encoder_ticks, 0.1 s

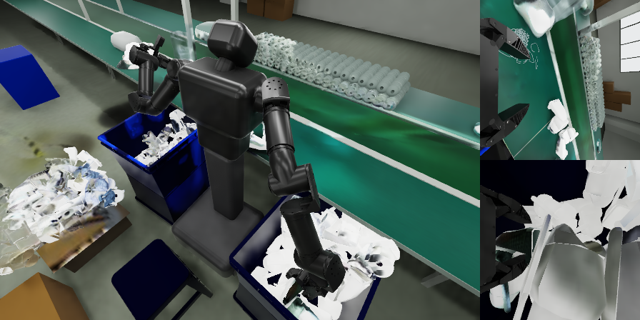R joints -106 -146 159 -51 -34 -5 54, -312 -570 -158, 3 25 -97, -18 -95 -26, 71. L joints 24 34 75 -121 3 49 -96, 264 555 215, 73 -38 -57, -46 -89 0, 94. Camera -641 -521 847, 56 39 -73, 57 -82 0
839,392,3858,1466,1660,1992,2666,71,2327,2434,2896,668,2087,2607,957,94

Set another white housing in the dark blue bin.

839,392,3858,1466,1660,1992,2666,74,2327,2434,2896,668,2087,2607,957,94
